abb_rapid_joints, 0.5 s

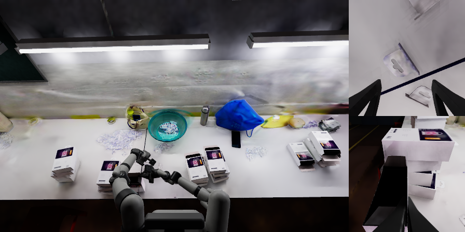R joints -11 13 -56 -92 8 3 -36, 342 245 179, -3 98 -20, 100 3 0, 2. L joints -43 27 -54 -48 -41 -15 -56, 511 257 37, 4 6 -100, -86 51 -1, 60. Camera -90 -18 1289, 65 2 -76, 0 -100 -3
T_ROB_R: MoveAbsJ [-11.0,12.9,-55.5,-92.4,7.6,2.6,-36.4], vmax, fine, tool0;
T_ROB_R: g_MoveTo 1.9;
T_ROB_L: MoveAbsJ [-43.4,26.8,-54.5,-48.0,-41.3,-15.2,-55.5], vmax, fine, tool0;
T_ROB_L: g_MoveTo 59.7;

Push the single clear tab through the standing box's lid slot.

T_ROB_R: MoveAbsJ [-11.3,13.0,-55.8,-92.5,7.4,3.2,-36.4], vmax, fine, tool0;
T_ROB_R: g_MoveTo 0.0;
T_ROB_L: MoveAbsJ [-45.6,28.1,-60.5,-49.6,-86.8,-42.0,-21.5], vmax, fine, tool0;
T_ROB_L: g_MoveTo 67.8;
